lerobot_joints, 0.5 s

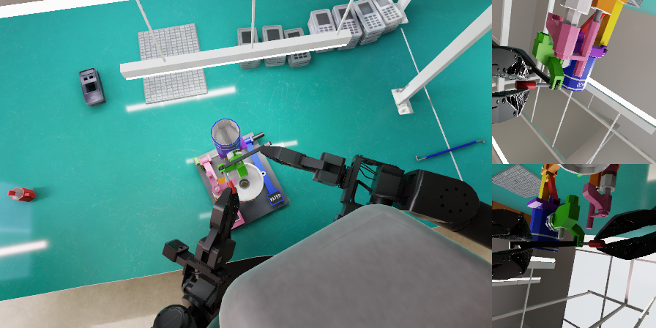R joints 14 -62 20 -137 59 -10 -1, 347 -29 288, 53 85 -9, -11 17 98, 9. L joints 20 50 -54 -126 124 -19 -55, 278 62 262, 81 -43 40, -16 50 85, 11. Camera 168 51 861, 27 -6 -96, -21 -98 0
{"right_j1.pos": 14.3, "right_j2.pos": -62.3, "right_j3.pos": 19.5, "right_j4.pos": -136.9, "right_j5.pos": 59.1, "right_j6.pos": -9.6, "right_j7.pos": -1.0, "right_grip.pos": 10, "left_j1.pos": 20.3, "left_j2.pos": 50.2, "left_j3.pos": -53.7, "left_j4.pos": -125.8, "left_j5.pos": 123.8, "left_j6.pos": -19.3, "left_j7.pos": -54.6, "left_grip.pos": 12}

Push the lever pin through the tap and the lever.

{"right_j1.pos": 14.3, "right_j2.pos": -62.3, "right_j3.pos": 19.6, "right_j4.pos": -136.9, "right_j5.pos": 59.2, "right_j6.pos": -9.6, "right_j7.pos": -1.0, "right_grip.pos": 0, "left_j1.pos": 19.0, "left_j2.pos": 50.6, "left_j3.pos": -52.7, "left_j4.pos": -125.5, "left_j5.pos": 125.4, "left_j6.pos": -18.4, "left_j7.pos": -53.9, "left_grip.pos": 0}
